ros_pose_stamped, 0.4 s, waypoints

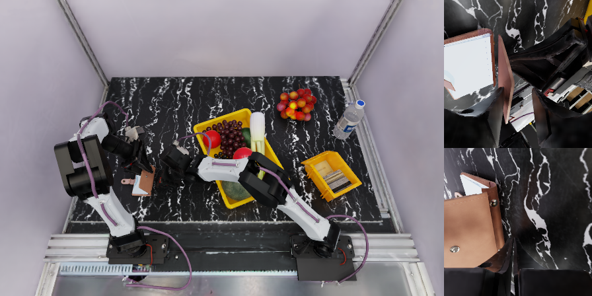R 227 263 13, 22 66 -72, -3 -73 -68, 0. L 249 297 80, -4 -60 -80, 7 -80 59, 33. Camera -172 14 963, 50 1 -86, 0 -100 -1
right_pose: {position: {x: 0.2273, y: 0.2629, z: 0.0131}, orientation: {x: -0.926, y: 0.054, z: -0.096, w: 0.360}}
right_gripper: {position: 0.0000}
left_pose: {position: {x: 0.2490, y: 0.2971, z: 0.0804}, orientation: {x: 0.949, y: 0.028, z: -0.033, w: 0.313}}
left_gripper: {position: 0.0334}

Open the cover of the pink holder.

right_pose: {position: {x: 0.2293, y: 0.2642, z: 0.0140}, orientation: {x: -0.925, y: 0.053, z: -0.102, w: 0.361}}
left_pose: {position: {x: 0.2571, y: 0.3001, z: 0.0767}, orientation: {x: 0.951, y: 0.023, z: -0.016, w: 0.309}}
left_gripper: {position: 0.0322}
